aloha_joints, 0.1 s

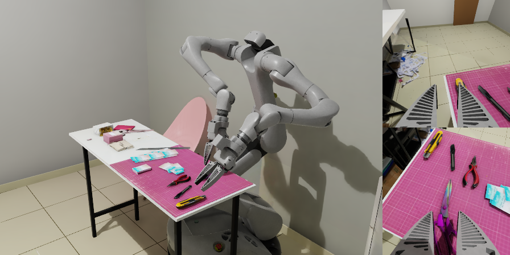R joints 35 9 -126 -118 153 11 -50, 319 192 58, 32 27 -91, 64 -77 0, 56. L joints 113 52 -39 -126 -77 48 21, 486 467 119, 74 6 -66, 9 -100 0, 47. Camera 982 1679 841, -33 -88 -34, -94 35 0
[1.964, 0.910, -0.685, -2.199, -1.341, 0.838, 0.373, 0.39, 0.611, 0.151, -2.194, -2.053, 2.663, 0.184, -0.878, 0.47]

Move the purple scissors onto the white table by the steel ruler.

[1.964, 0.910, -0.685, -2.199, -1.341, 0.838, 0.373, 0.40, 0.611, 0.151, -2.196, -2.051, 2.661, 0.183, -0.872, 0.48]
